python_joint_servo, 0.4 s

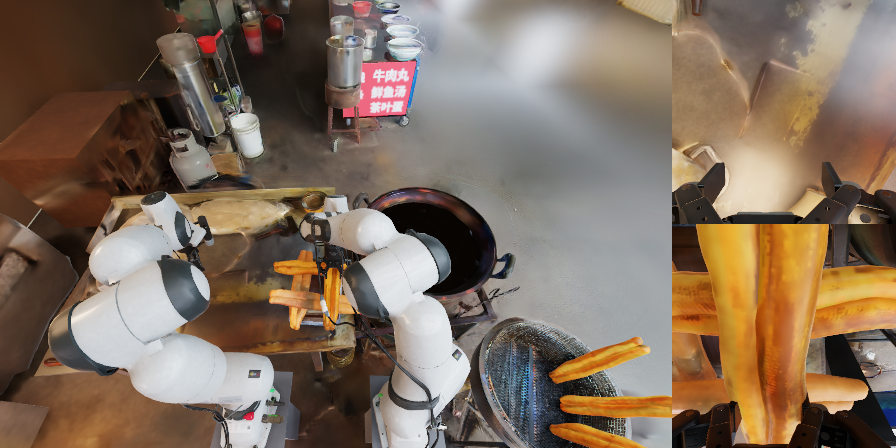R joints 40 20 -16 -119 19 111 14, 399 -7 140, -46 1 -89, -2 -100 0, 52. L joints 1 -6 31 -138 5 133 86, 407 505 232, -1 0 -100, -85 -53 0, 90. Camera -120 -38 1156, 62 2 -78, 4 -100 0
right.servo_j([0.704, 0.355, -0.278, -2.072, 0.324, 1.941, 0.249])
right.gripper.move(0.052)
left.servo_j([0.013, -0.098, 0.535, -2.404, 0.089, 2.320, 1.504])
left.gripper.move(0.090)

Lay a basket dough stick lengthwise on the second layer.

right.servo_j([0.697, 0.384, -0.276, -2.065, 0.332, 1.957, 0.232])
right.gripper.move(0.053)
left.servo_j([0.013, -0.098, 0.535, -2.404, 0.089, 2.320, 1.501])
